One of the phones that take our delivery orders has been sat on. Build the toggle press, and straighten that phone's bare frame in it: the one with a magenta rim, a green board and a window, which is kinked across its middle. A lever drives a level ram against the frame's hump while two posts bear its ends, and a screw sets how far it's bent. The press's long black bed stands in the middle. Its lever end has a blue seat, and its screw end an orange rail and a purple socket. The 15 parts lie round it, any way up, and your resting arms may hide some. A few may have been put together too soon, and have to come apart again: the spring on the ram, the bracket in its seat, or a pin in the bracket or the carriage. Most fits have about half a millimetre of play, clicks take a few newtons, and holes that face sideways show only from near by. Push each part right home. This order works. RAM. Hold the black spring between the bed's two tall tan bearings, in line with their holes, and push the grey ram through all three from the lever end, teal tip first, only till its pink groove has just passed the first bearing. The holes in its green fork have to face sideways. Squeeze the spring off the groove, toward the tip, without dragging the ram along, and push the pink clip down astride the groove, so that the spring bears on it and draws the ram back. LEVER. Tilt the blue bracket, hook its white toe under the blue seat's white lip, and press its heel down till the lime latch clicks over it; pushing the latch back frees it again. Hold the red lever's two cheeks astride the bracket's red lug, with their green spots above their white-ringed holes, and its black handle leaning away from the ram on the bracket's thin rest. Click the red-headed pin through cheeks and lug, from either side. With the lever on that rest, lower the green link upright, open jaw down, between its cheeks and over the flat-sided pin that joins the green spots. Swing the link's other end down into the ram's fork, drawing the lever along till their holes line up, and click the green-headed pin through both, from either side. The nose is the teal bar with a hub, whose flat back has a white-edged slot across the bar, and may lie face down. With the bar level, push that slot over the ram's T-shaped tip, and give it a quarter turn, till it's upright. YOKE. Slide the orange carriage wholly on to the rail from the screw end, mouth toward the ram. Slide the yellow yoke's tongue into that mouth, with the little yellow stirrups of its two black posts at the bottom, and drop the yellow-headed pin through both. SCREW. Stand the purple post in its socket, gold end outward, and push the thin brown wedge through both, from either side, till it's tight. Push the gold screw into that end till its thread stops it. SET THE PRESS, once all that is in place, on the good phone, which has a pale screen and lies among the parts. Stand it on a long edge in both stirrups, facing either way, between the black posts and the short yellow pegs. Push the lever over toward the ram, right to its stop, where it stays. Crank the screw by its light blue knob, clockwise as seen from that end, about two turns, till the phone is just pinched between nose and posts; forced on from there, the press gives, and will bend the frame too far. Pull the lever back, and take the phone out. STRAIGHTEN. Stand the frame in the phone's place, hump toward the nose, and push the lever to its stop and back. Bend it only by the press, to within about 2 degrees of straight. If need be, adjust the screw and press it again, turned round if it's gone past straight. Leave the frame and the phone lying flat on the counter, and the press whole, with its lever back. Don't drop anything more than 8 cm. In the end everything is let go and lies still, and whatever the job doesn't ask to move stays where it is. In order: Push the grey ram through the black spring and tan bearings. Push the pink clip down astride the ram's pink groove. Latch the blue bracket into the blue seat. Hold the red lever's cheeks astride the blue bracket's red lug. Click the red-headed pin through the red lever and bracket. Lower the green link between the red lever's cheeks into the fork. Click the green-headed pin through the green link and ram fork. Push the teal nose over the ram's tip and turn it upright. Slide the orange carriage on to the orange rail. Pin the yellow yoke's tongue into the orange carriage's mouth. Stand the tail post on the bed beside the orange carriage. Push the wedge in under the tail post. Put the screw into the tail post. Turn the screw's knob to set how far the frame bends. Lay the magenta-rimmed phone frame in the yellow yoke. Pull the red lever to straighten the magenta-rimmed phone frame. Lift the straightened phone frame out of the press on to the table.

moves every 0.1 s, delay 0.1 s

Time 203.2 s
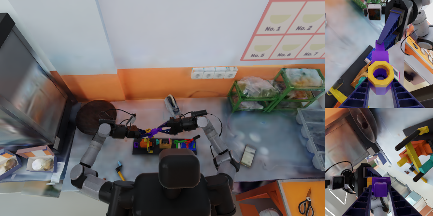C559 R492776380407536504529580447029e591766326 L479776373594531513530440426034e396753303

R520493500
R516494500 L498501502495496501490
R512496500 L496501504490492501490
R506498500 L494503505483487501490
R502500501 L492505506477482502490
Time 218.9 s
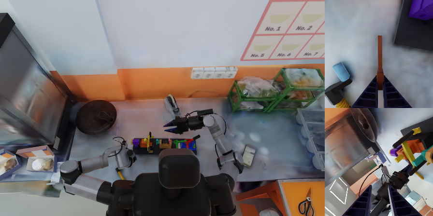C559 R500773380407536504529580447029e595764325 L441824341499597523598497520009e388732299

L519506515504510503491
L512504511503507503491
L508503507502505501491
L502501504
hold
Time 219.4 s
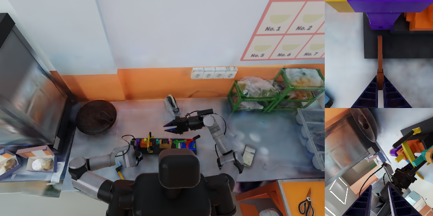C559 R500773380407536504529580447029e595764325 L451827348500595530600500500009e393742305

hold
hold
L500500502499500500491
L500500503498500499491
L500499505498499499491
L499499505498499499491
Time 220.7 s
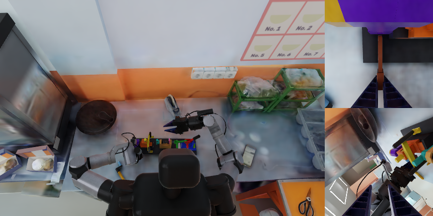C559 R500773380407536504529580447029e595764325 L452827350502596527600498500009e394742307

L500499504
L498500503
L499500504
L500500504
L500500504
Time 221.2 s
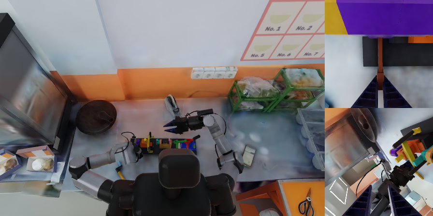C559 R500773380407536504529580447029e595764325 L452827351503596527600497500009e394742307

L500500504
L500499505
L500499506
L500499506
L500499505
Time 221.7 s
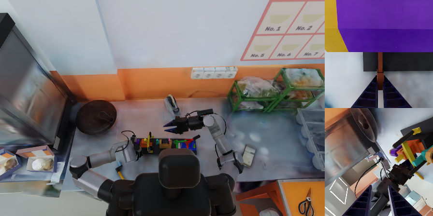C559 R500773380407536504529580447029e595764325 L452827354502596527600498500009e395742308

L500499506
L500500506
L500500506
L500500506
L500500506
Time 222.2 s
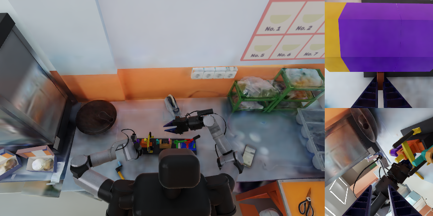C559 R500773380407536504529580447029e595764325 L452827357502596528600498500009e395742309

L500500506
L500500505
L500500505
L500500504
L500500505
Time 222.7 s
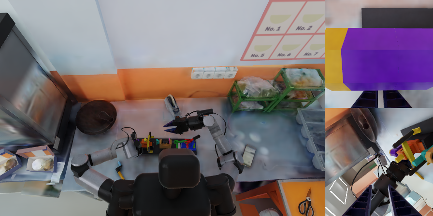C559 R500773380407536504529580447029e595764325 L452827359502596528600498500009e396742310

L499500505
L499500505
L500500504
L500500505
L500500500
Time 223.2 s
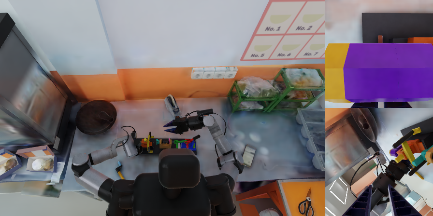C559 R500773380407536504529580447029e595764325 L452827361503596527600497500009e397742311

L500500500
hold
hold
hold
L500500500500500500514
L500500500500500500509
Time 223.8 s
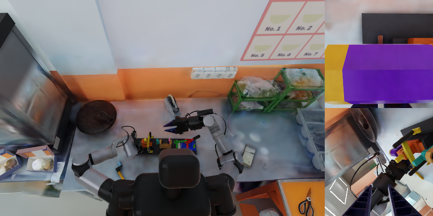C559 R500773380407536504529580447029e595764325 L452827361503596527600497500010e397742311

L500500500499500500506
hold
hold
hold
hold
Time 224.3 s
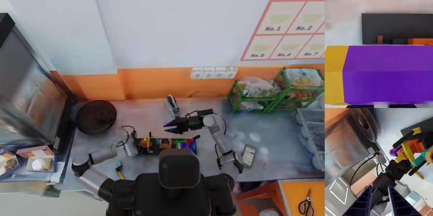C559 R500773380407536504529580447029e595764325 L452827361503596527600497500019e397742311

hold
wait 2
L500492498
L500484496
L499472495501497500500
L498465493500495499500
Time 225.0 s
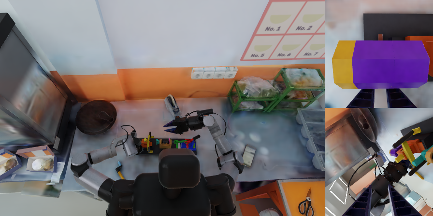C559 R500773380407536504529580447029e595764325 L451822360502596526600498501019e396740311

L495462498499486498500
L492462503498477498500
L494469509498478498500
L495475513498480499500e506497509
L496480514498481499540e508500512
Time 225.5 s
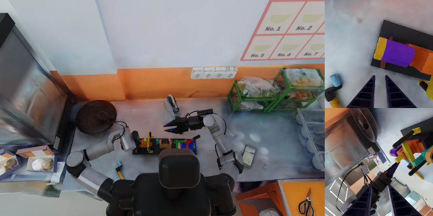C559 R500773380407536504529580447029e595764325 L449806360498597523596495529019e395732312

L498482516498482498540
L498483520497478498540
L499483524497474498540
L501487527497470497528
L501490527496467497512e520490522
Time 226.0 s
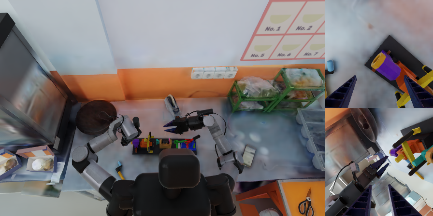C559 R500773380407536504529580447029e595764325 L448797368493599515577496564080e401732320

L502498521495467497500e517489518
L501504516496467498500
L502511504496470498500
L502514495496473498500
L501519483496476498500
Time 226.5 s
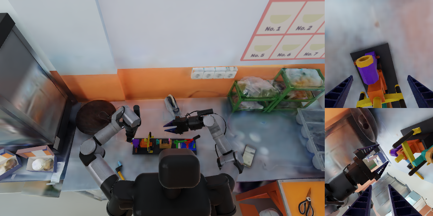C559 R500773380407536504529580447029e595764325 L450797377493600502522499597092e409730327

L500521477497478498500e488500489
L500517478498485498500e487496489
L499513482498490499500
L500509486498493499500
L499507489499495500500
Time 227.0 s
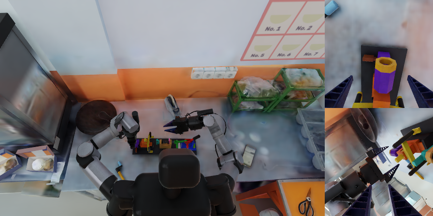C559 R500773380407536504529580447029e595764325 L450805368496600496491504600092e405731324

L500504495
L500502498
hold
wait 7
L500510500
L500519500
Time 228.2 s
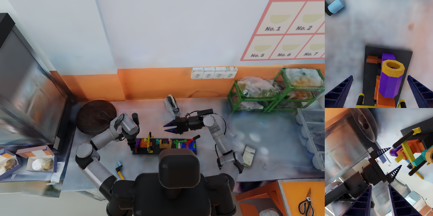C559 R500773380407536504529580447029e595764325 L450807366496600496488504599092e404732323

L501523498
L501523499
L500514499
L500512499
L500513501
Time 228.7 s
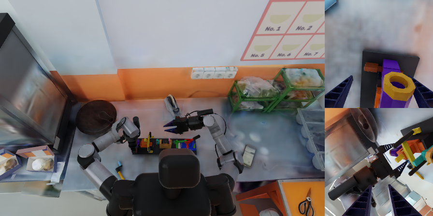C559 R500773380407536504529580447029e595764325 L450816365496600495488504599092e405736323

L501514499
L500508500
L500507500
L500507500
L501507499
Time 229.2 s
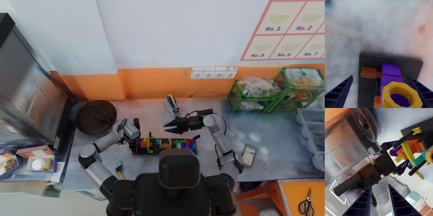C559 R500773380407536504529580447029e595764325 L450821366496600496488504599092e405739323

L500506500
L500506501499501499500
L500506500
L501506500
L501504500
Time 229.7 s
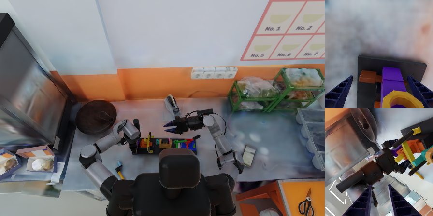C559 R500773380407536504529580447029e595764325 L450824365497600495489505599092e406740323

hold
hold
hold
hold
L500500500500500500460
L500500500500500500460
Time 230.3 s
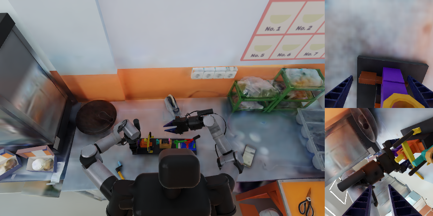C559 R500773380407536504529580447029e595764325 L450825365497600495489505599085e406741323

L500500500500500500460
L500500499500500500460
L500500499500500500460
L500500499500500500460
hold
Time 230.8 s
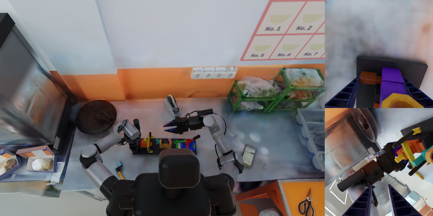C559 R500773380407536504529580447029e595764325 L450825366497600495489505599067e406741323

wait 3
L500499499
hold
L500499499500499500514
L500499499500499500513
L500499499500500500511
hold
hold
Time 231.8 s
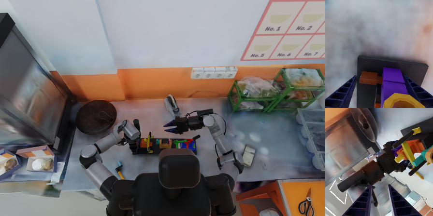C559 R500773380407536504529580447029e595764325 L450825365497600495488505599079e406741322

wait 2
L500500500500500500460
L500500500500500500460
L500500499499500500460
L500500499499500500460
L500500499500500500460
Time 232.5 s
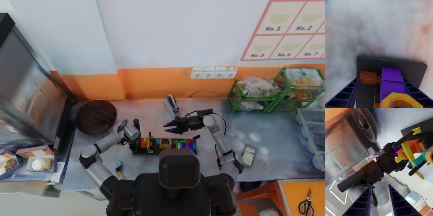C559 R500773380407536504529580447029e595764325 L450824366497600495489504599066e406741322

L500500499500500500526
L500500499500500500526
L500500500500500500521
hold
hold
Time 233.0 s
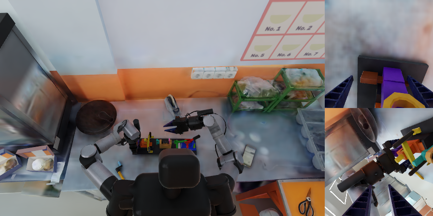C559 R500773380407536504529580447029e596764324 L450824365497600495489505599091e406740322

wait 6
R512496500498504501500 L500492500
R523491500496509501500 L500484500
R538486502493515502500 L501473501
R546482501491518504500 L501467501
R555484499490521504500 L501463502
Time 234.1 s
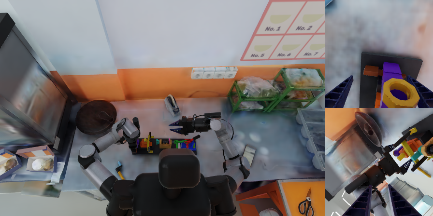C559 R509770380407535513520577439029e602764318 L450819365497600495488505599091e405738322

R559486497489523504500 L502463501
R562490496489524504500 L497467498499505500500
R563494494489524504500 L492471495498509499500
R561499493489523504540 L486479488498513498500
R560501492488523504540 L482485483497517497500
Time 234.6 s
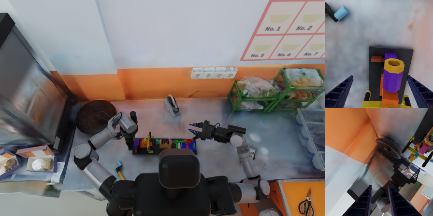C559 R542763378418533547480560423036e620761287 L447801364497600493498507600091e402729321

R559505491488524504540 L481493474496520497460
R559507490489524503528 L480497469496520497460e483485478
R560512488488524503516 L478505459494524496462e481485472
R560514488488525504505 L476511452494527496481
R560518486487526504500 L476523449493528496492
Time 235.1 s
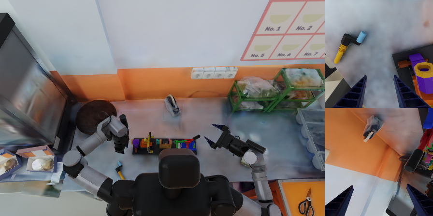C559 R573767373441540570442539429090e621755260 L436799348499599486538513591043e394723310

R559521485487525504500 L476531450493529496500
R557524484488525504500 L479534461494524496500
R556526483487526504500e492478469 L482533472495520497500
R553529482487525504500e494475475 L488526483496514498500
R552531481487525503500 L492519489497509498500
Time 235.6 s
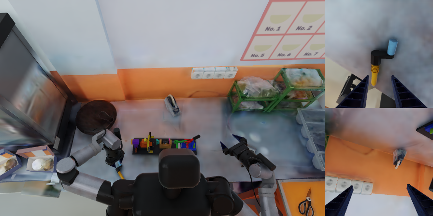C559 R601778365470553580413520454091e616748242 L425813331497598478574517566039e388723300

R550534480486526504500 L496510496499505499500
R547535479486525504500 L499503498
R544538479487525505500
R544541478486526505500
R541543478486527505500
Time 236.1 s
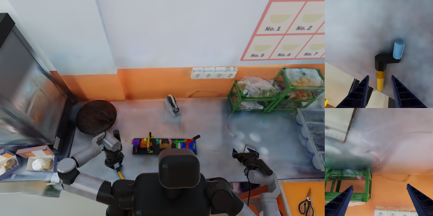C559 R629798353505572569400504503091e614741237 L423818328497597476579517559039e388725300

R540543479486527505500e499527513
R530538482488523505500e500526515
R524532486490520504500
R516524490492514503500
R511516493495510502500
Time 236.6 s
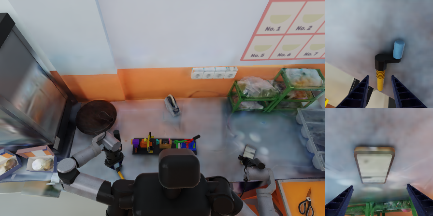C559 R646816343522586546409501542091e615750242 L423818328497597476579517559039e388725300

R506508496498505500500
R501503499
hold
hold
hold
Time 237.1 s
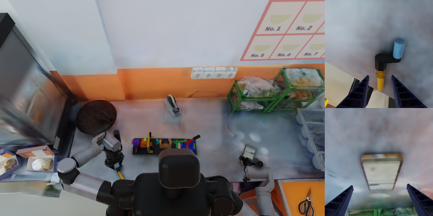C559 R649820341525588541413502550091e615752245 L423818328497597476579517559039e388725300

hold
L500502500
L500504499
L500506499
L500507498
L499507498
L498507498499500501500
L499507498
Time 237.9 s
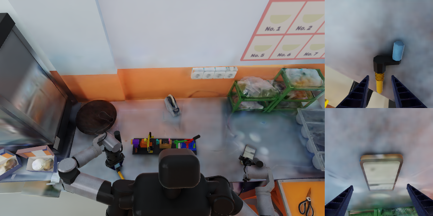C559 R648820341525588541413502550091e615752245 L423820328496597476579517558039e388726300

L499506498
L499505499
L499506498
L499507498
L499507498
